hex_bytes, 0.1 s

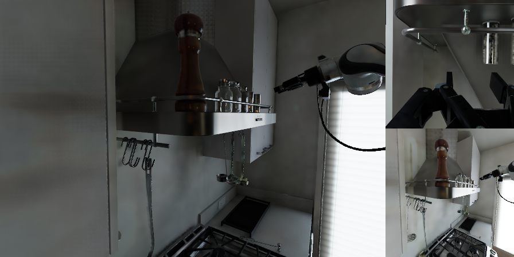R 382 -105 842, -75 32 58, -61 0 -79, 53. Camera 796, 0 8 100, 100 0 0

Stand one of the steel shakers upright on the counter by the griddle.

80987E7E680F807800670
